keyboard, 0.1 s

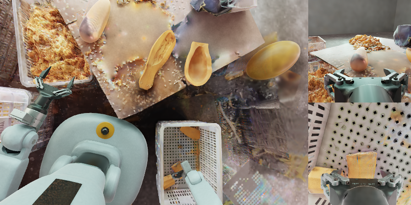R 327 1122 -438, -4 98 -20, 93 11 36, 99. L -293 717 160, 38 25 89, 92 -1 -38, 102. Camera 1162, 14 99 4, 99 -14 0

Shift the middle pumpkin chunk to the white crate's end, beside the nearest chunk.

R> a1 f2
